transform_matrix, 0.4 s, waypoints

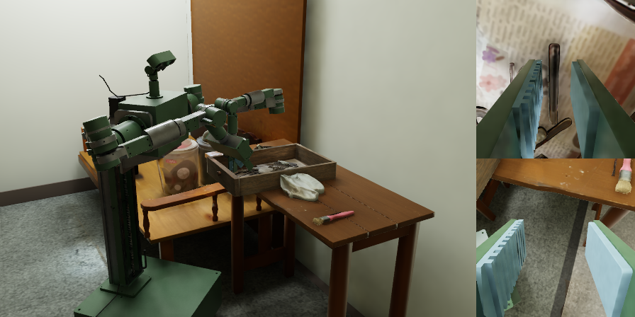R 454 -200 236, 29 57 -77, 89 -45 0, 39. L 252 213 44, 0 0 -100, -93 36 0, 18. Camera 944 -1614 804, -32 88 -34, 94 34 0
right matrix: 0.343 0.893 0.291 0.454 0.685 -0.449 0.574 -0.200 0.643 0.002 -0.766 0.236; gripper: 0.039
left matrix: -0.355 -0.935 0.000 0.252 -0.935 0.355 0.003 0.213 -0.003 0.001 -1.000 0.044; gripper: 0.018

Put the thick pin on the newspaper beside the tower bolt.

right matrix: 0.343 0.893 0.290 0.454 0.685 -0.449 0.574 -0.200 0.643 0.002 -0.766 0.236; gripper: 0.038
left matrix: -0.356 -0.934 0.002 0.254 -0.934 0.356 -0.002 0.213 0.001 -0.002 -1.000 0.037
